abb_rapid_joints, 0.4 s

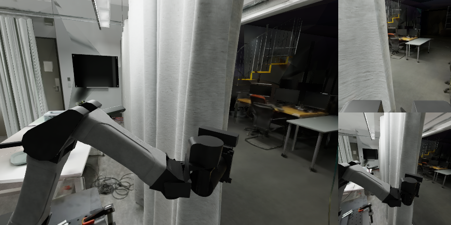R joints -29 113 76 34 -54 -1, 526 -136 254, 90 43 -2, 43 -90 -2, 7. Camera 134 -440 534, 51 83 -25, 86 -52 3
MoveAbsJ [-29.2,112.6,76.5,33.8,-54.3,-0.9], vmax, fine, tool0;
g_MoveTo 7.5;

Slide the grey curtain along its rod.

MoveAbsJ [-36.3,118.1,84.3,32.3,-63.0,-0.3], vmax, fine, tool0;
g_MoveTo 0.0;
